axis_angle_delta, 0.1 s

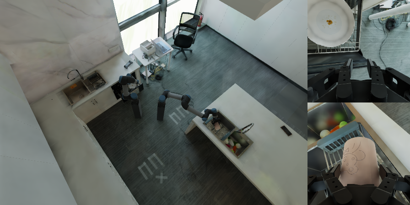R -377 -1179 499, -55 -37 -75, -31 92 -24, 75. L 436 322 360, 26 -29 -92, 71 -59 39, 30. Camera -1284 -242 2874, 45 5 -89, 11 -99 0

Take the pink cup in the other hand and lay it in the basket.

right position: 0.0 0.0 0.0; gripper: 3.5
left position: -0.9 -4.9 6.2; rotation: 0.12 0.20 -0.97 5.1
